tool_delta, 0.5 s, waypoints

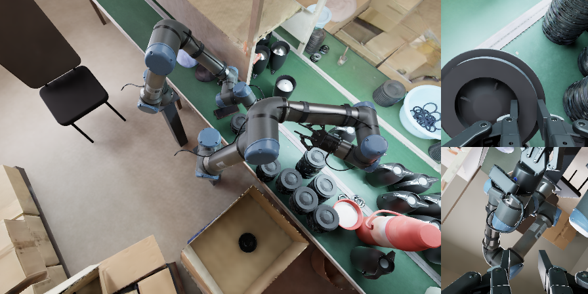R 346 896 421, -79 19 58, -40 56 -72, 32. L 259 1149 561, 54 81 -22, -8 -21 -97, 21. Camera 1361, 0 94 35, 100 0 0

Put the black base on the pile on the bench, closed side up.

R500500500500500500499 L387460486521455495479
